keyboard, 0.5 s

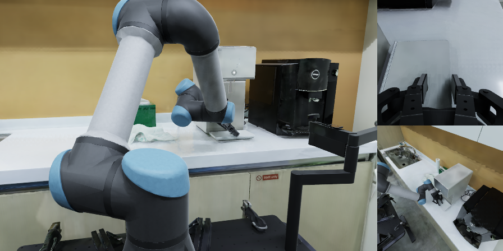R 188 285 1167, 72 66 20, 23 4 -97, 31. Camera 326, 0 22 98, 100 0 0

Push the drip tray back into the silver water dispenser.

> a9 s3 x31
